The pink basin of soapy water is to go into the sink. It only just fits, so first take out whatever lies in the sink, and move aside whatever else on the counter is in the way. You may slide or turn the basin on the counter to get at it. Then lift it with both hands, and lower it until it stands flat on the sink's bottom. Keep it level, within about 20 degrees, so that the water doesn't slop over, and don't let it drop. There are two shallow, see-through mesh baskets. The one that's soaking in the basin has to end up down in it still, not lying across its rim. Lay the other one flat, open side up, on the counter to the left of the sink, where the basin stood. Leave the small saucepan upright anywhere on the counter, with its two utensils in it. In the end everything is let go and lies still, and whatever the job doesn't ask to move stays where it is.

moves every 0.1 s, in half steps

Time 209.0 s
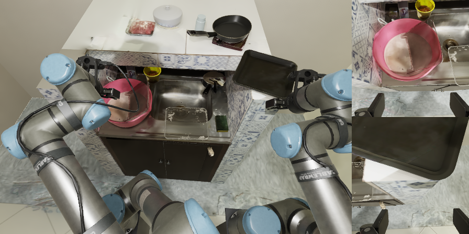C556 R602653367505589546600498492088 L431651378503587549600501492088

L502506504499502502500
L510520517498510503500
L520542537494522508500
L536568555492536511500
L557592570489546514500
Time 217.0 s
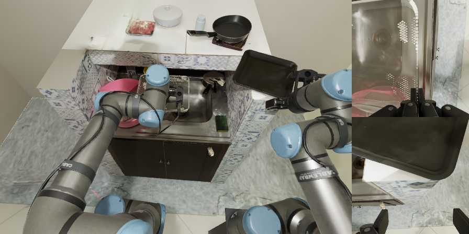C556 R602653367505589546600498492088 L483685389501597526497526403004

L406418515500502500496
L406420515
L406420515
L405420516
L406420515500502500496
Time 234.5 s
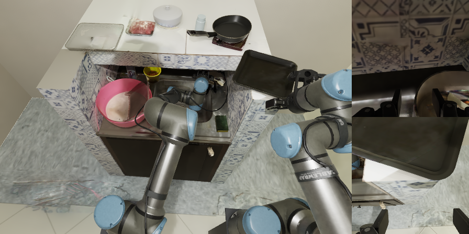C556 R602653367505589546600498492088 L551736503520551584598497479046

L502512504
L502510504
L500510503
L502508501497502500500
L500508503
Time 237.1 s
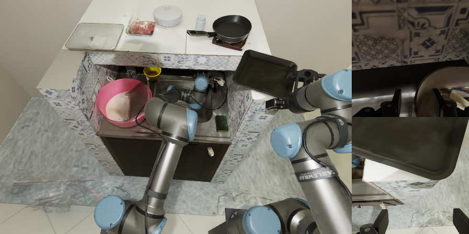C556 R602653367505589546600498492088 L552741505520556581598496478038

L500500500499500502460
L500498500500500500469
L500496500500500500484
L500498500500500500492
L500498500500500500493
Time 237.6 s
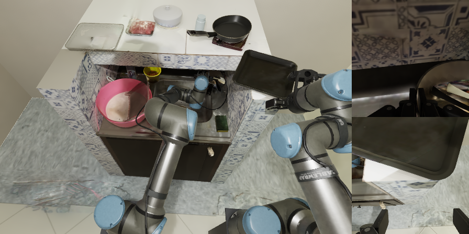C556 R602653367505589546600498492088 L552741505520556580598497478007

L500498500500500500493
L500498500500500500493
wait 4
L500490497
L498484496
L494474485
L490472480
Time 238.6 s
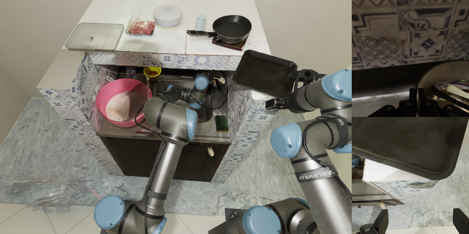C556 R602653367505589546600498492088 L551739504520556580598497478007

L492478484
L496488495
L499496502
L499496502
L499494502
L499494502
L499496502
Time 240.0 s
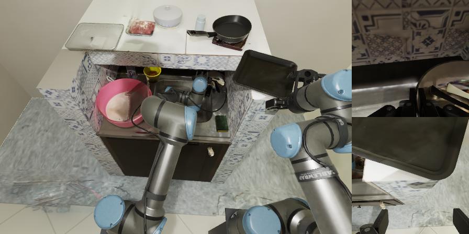C556 R602653367505589546600498492088 L548736496520556580598497478007

L468494423500498500493
L460492407
L453490392500496500493
L450490380
L446488369500496500493
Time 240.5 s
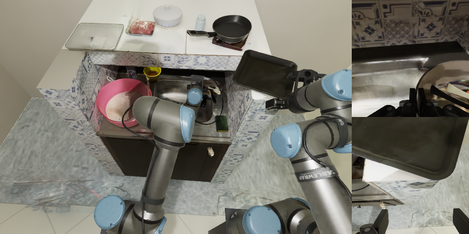C556 R602653367505589546600498492088 L538734472519556581598497480007

L443488360
L439488352500496500493
L438488349
L437488350500496500493
L440488353500496500493
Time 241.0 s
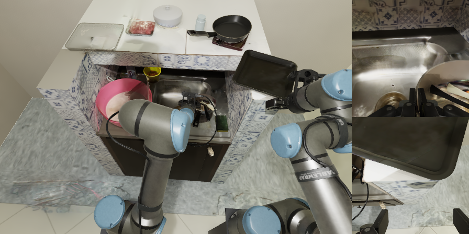C556 R602653367505589546600498492088 L524732438517556581598497482007

L443488360
L448488369
L455490386501498498493
L462492407
L472494431
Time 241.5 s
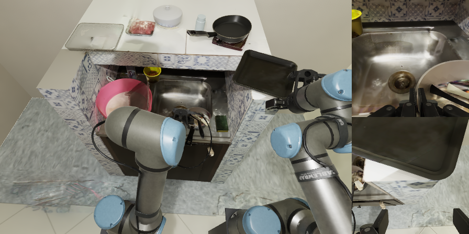C556 R602653367505589546600498492088 L514729413516556582599496484007

L482496457
L492500481
L496502495
hold
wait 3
L506510499
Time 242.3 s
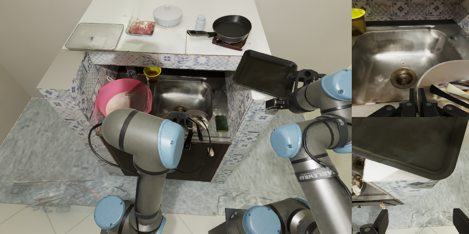C556 R602653367505589546600498492088 L511729408515555582599496484007

L511516498
L517520498
L515518496
L514518498
L512516497
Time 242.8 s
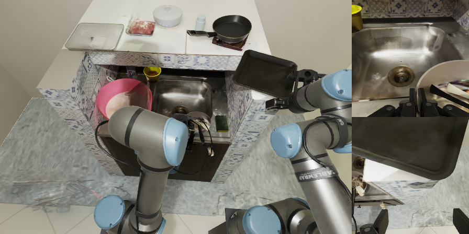C556 R602653367505589546600498492088 L514733407515556582599496484007

L511514498
L510512497
L508510499
L507510498
L506510499
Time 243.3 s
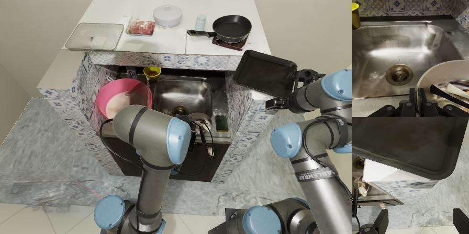C556 R602653367505589546600498492088 L516735407515556582599496484007

L503512500
L503510500
L503510500
L503508500
L504508501
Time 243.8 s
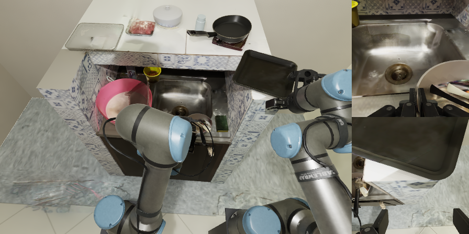C556 R602653367505589546600498492088 L516737407515556582599496484007

L503506500
L504506498
L503506500
L504508498
L503506500
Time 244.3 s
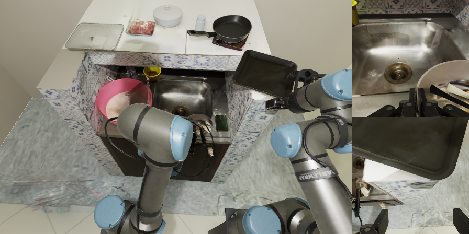C556 R602653367505589546600498492088 L517738407515556582599496484007

L503506500
L503506500
L503508500
L503508500
L503506500
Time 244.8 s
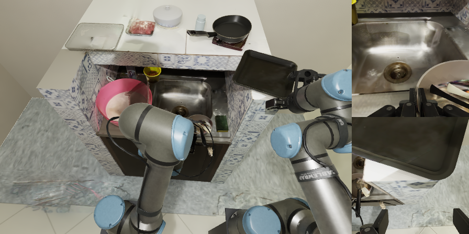C556 R602653367505589546600498492088 L517739407515556582599496484007

L501504498
hold
hold
hold
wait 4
L500502500500498500539
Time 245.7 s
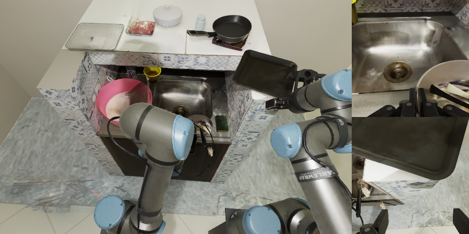C556 R602653367505589546600498492088 L517740407515556582599496484007

L500504500500498500539
L502502501500500500539
L500500500499500502528
L498478483499500502516
L492458464500500500505
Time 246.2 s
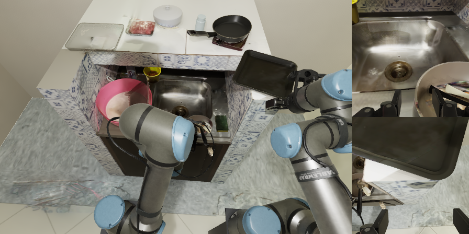C556 R602653367505589546600498492088 L517738405514556582599497485046

L482430447497506500500
L473418442493510502500
L456402449486520509500
L447400458480526510500
L438396463476532512500
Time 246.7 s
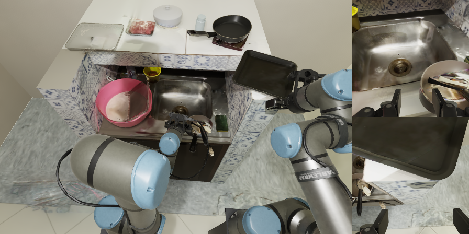C556 R602653367505589546600498492088 L510721395520563575597499475046

L440396463477532510500
L439396462479532512500
L440396463479530512500
L439396462479530512500
L439396462477530510500
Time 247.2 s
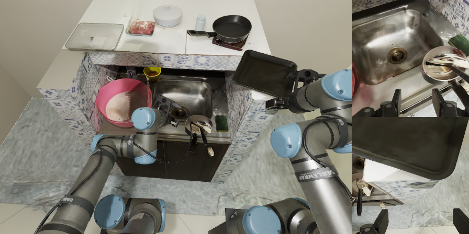C556 R602653367505589546600498492088 L495695385531579553586501449046

L461434476485520506500
L484472491493508502500
hold
hold
hold
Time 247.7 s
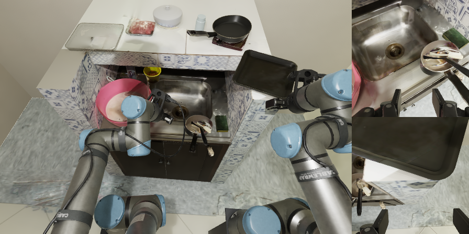C556 R602653367505589546600498492088 L491689383532582547583500444046

hold
L500502500
L495502504500504503500
L487506508501506506500
L476508515503510510500
L468510519502512511500
L462510524501516516500
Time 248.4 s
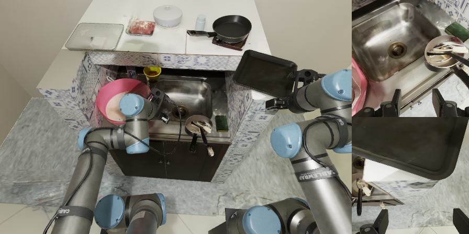C556 R602653367505589546600498492088 L487691385530583546579505439046

L455512526500518517500
L450516527500522520500
L441518528500524520500
L437520528502528521500
L431520528500530523500
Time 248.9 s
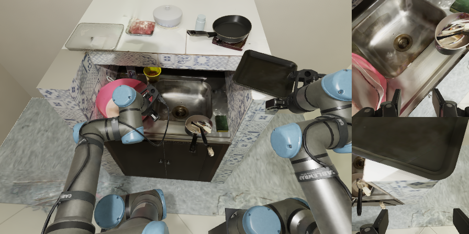C556 R602653367505589546600498492088 L475695391525588541564517425046

L427522528499532522500
L424524528496532522500
L419526524497534520500
L419526522497536520500
L416526519496536519500
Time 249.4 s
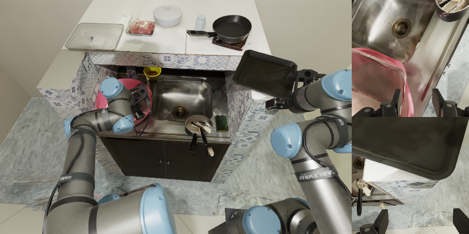C556 R602653367505589546600498492088 L457701397520592533537524410046

L415526516496536519500
L416526512494536518500
L416526509495538516500
L418524506495538514500
L418524503494536511500
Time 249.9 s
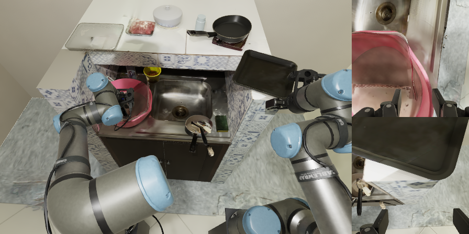C556 R602653367505589546600498492088 L438707400516596524506523403046

L423524500496534509500
L426524499494534508500
L432522497495532506500
L436520495495530506500
L443518492496526505500
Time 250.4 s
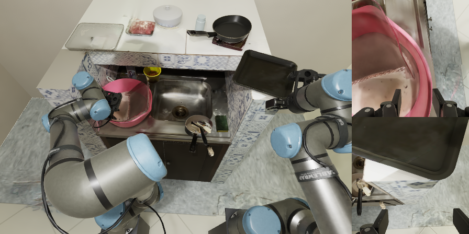C556 R602653367505589546600498492088 L424711399516597517481520404046

L449516494496524505500
L456512495498518503500
L466510495499516502500
L474508495499510502500
L484504498499506502500
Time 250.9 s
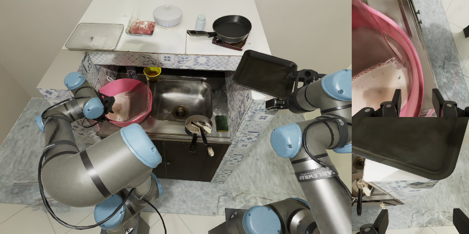C556 R602653367505589546600498492088 L415715398516598512466517408046

L491502498
hold
hold
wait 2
L503512500500500500494
L506522502500500500494
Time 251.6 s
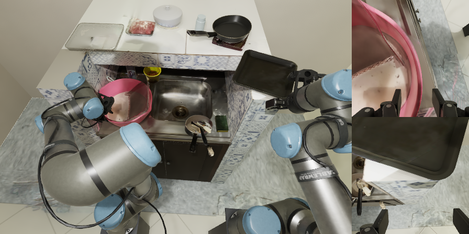C556 R602653367505589546600498492088 L414716398515598512466517408043

L509530502498500499494
L509526502
L507524500
L507522500
L507518500
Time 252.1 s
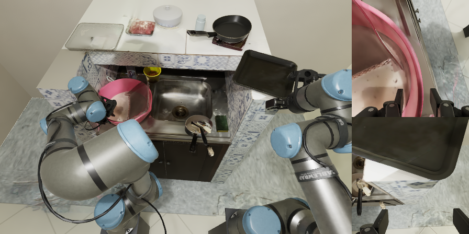C556 R602653367505589546600498492088 L416721398516598512466516407040

L507516500
L506514502
L504514501
L504514501
L504512501
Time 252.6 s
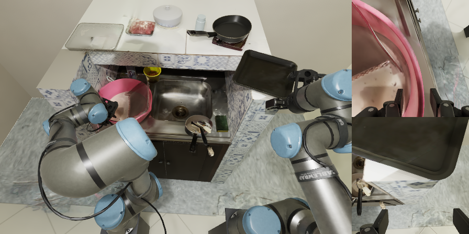C556 R602653367505589546600498492088 L416724398516598512466516407040

L504512501
L504510501
L504510501
L504508501
L504506501
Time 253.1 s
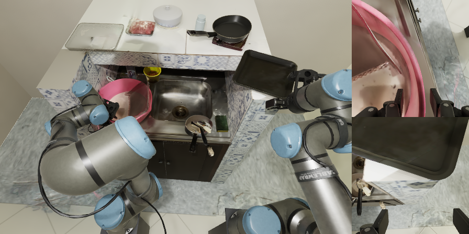C556 R602653367505589546600498492088 L417727398516598512466516407040

L503506500
L503506500
L503506500
L503506500500498500500
L504506501
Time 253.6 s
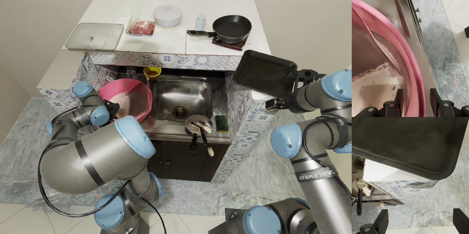C556 R602653367505589546600498492088 L417728398516598512466516407040

L504506501
L504506501
L503506500
L503506500
L503506500
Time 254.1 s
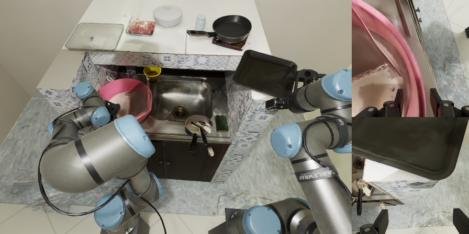C556 R602653367505589546600498492088 L418729398516598512467516407040

L503506500
hold
hold
hold
hold
R500500500500500500460 L502500501500500500460
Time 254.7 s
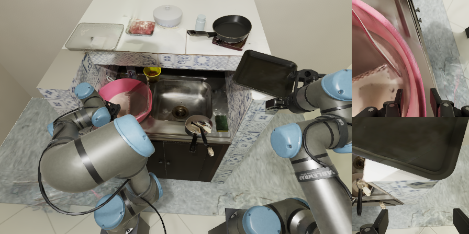C556 R602653367505589546600498492088 L418730398516598512467516407040

R500500500500500500460 L502500501500500500460
R500500500500500500460 L500500500500500500460
R500500500500500500468 L500498500500500500475
R500500500500500500483 L500500500500500500490
R500500500500500500493 L500500500500500500492
